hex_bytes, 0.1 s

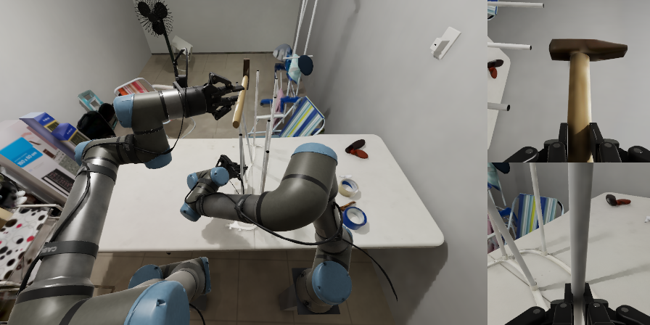R -3 818 624, 71 41 57, 62 0 -78, 12. L -16 322 525, 89 10 44, 5 -99 12, 24. Camera 970, -1 78 63, 100 1 0

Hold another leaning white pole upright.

81580381D7FA7C8807E07800800800800800800FF8
